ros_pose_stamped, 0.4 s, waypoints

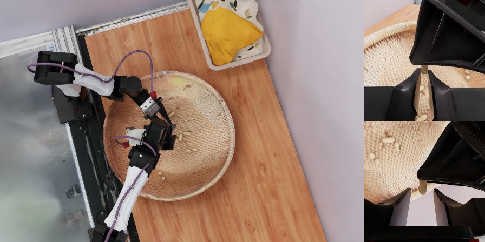R 317 39 192, 30 38 -87, 21 87 45, 36. L 313 61 177, 48 -87 -1, -87 -48 1, 12. Camera 282 -125 1493, 6 14 -99, 96 -28 2
right_pose: {position: {x: 0.3169, y: 0.0389, z: 0.1918}, orientation: {x: 0.138, y: 0.958, z: 0.218, w: 0.127}}
right_gripper: {position: 0.0361}
left_pose: {position: {x: 0.3131, y: 0.0611, z: 0.1772}, orientation: {x: 0.616, y: -0.357, z: 0.603, w: 0.361}}
left_gripper: {position: 0.0116}

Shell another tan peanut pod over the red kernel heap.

right_pose: {position: {x: 0.3169, y: 0.0409, z: 0.1919}, orientation: {x: 0.143, y: 0.957, z: 0.219, w: 0.127}}
right_gripper: {position: 0.0336}
left_pose: {position: {x: 0.3132, y: 0.0610, z: 0.1772}, orientation: {x: 0.616, y: -0.356, z: 0.603, w: 0.360}}
left_gripper: {position: 0.0074}
